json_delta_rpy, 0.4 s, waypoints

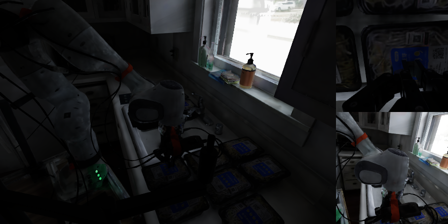R 239 -284 107, -1 0 -100, -95 31 0, 16. Camera -92 -675 673, 54 66 -53, 78 -63 0

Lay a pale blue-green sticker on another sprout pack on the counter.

{"arm": {"position": {"x": -1.9, "y": 5.1, "z": -13.3}, "rotation": {"roll": 0.3, "pitch": -0.1, "yaw": 0.0}, "grip": 0.00}}
